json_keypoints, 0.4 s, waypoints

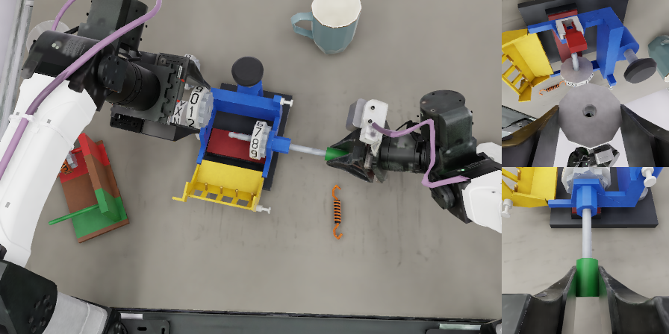R 299 -63 81, 21 92 -34, 98 -22 1, 22. L 333 152 194, 23 -25 -94, 93 -22 29, 62. Camera 14 6 891, 31 8 -95, 3 -100 -7
{"right": {"points": [273.7, -172.9, 122.3, 278.1, -58.4, 81.1, 319.1, -67.5, 81.4]}, "left": {"points": [305.5, 182.4, 306.7, 371.6, 143.1, 205.9, 295.2, 160.8, 182.2]}}

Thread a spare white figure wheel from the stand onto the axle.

{"right": {"points": [273.7, -172.9, 122.2, 280.1, -58.8, 81.1, 317.1, -67.1, 81.4]}, "left": {"points": [311.7, 174.2, 287.5, 373.6, 134.3, 186.4, 307.6, 148.6, 165.2]}}
